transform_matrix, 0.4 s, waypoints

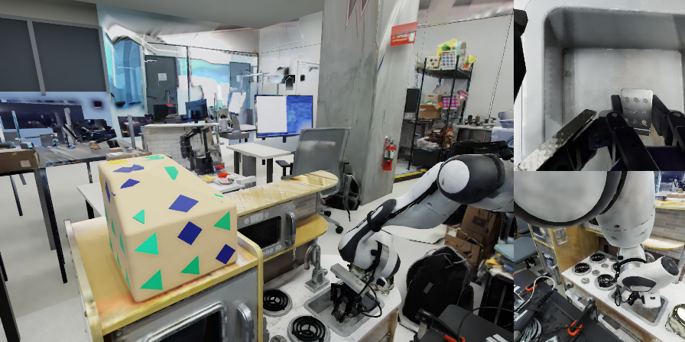R 623 -122 -28, 14 41 -90, 99 1 15, 28. Camera 124 598 737, 78 -57 -27, -59 -81 0
matrix: -0.068 0.988 0.139 0.623 0.914 0.006 0.406 -0.122 0.400 0.155 -0.903 -0.028; gripper: 0.028

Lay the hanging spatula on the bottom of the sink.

matrix: -0.064 0.990 0.124 0.631 0.901 0.004 0.435 -0.107 0.430 0.140 -0.892 -0.047; gripper: 0.004
